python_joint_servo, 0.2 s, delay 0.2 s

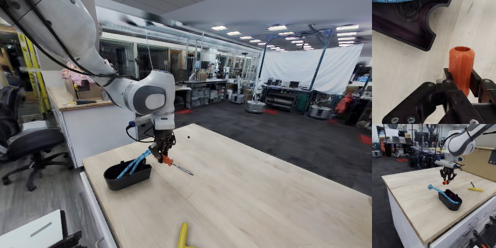R joints -1 11 10 -125 -1 135 82, 550 87 95, 0 1 -100, 96 29 1, 27. Camera 266 -346 463, 63 68 -38, 74 -67 5
arm.servo_j([-0.018, 0.184, 0.174, -2.180, -0.017, 2.353, 1.424])
arm.gripper.move(0.027)

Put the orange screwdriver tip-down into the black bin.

arm.servo_j([-0.006, -0.063, 0.235, -2.376, 0.139, 2.246, 0.921])
arm.gripper.move(0.000)
